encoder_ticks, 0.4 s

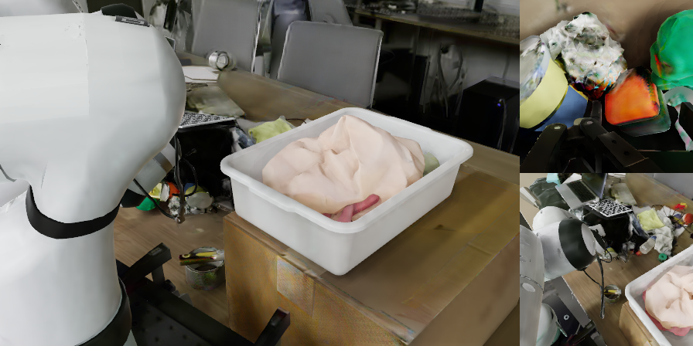R joints 57 89 -20 -62 -26 180 62, 559 565 50, 50 25 -83, -44 90 0, 71. Camera -128 -343 721, 66 56 -50, 65 -76 0
2695,3059,1821,1339,1756,4095,2756,71

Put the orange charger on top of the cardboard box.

2695,3061,1821,1340,1756,4095,2756,31
